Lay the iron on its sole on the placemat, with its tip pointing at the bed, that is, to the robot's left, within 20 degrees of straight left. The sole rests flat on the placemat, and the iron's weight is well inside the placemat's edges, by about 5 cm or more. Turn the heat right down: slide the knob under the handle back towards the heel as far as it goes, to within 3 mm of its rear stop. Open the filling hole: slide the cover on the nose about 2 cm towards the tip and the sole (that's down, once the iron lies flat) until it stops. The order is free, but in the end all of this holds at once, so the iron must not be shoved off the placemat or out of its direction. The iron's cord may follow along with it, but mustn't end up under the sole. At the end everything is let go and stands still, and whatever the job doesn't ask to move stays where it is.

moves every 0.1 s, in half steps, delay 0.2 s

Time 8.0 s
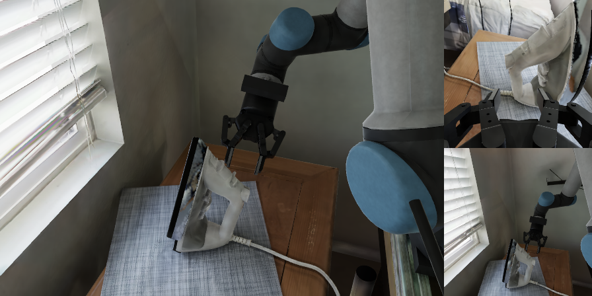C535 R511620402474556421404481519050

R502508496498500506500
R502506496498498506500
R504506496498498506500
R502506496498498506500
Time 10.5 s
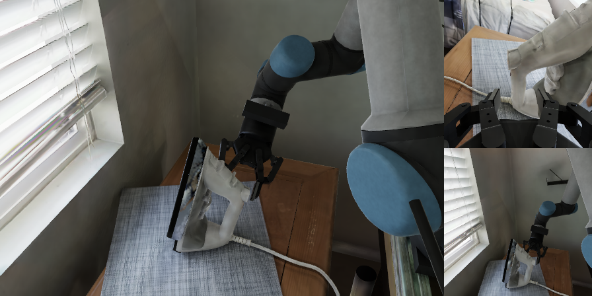C535 R508629392470552420405474518050

R493512480
R491514479
R493512482
R493512484
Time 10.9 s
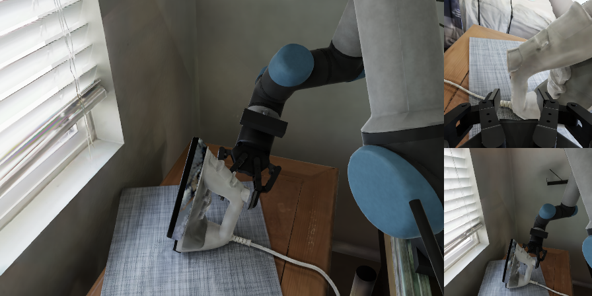C535 R507632388470552420405474518050

R493510484
R495508486
R495508488
R497506490
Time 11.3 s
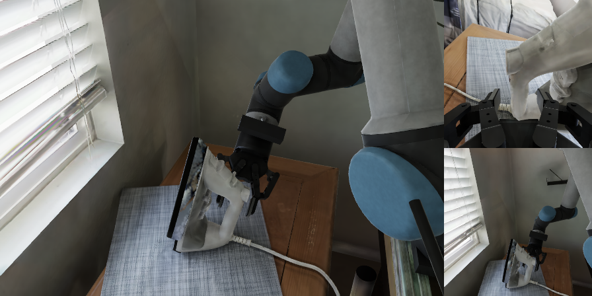C535 R506634386471552420405474518050

R497506490
R497504490
R494506492
R494506492
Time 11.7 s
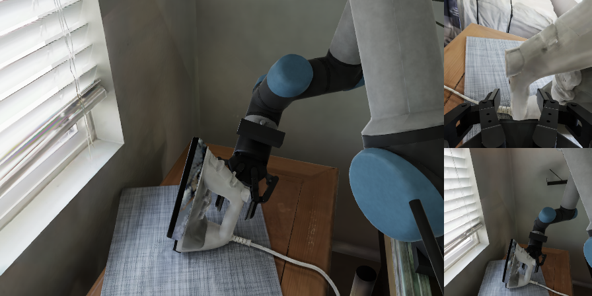C535 R506635384470552420405474518050

R496504492
R496504492
R496504492
R496504494
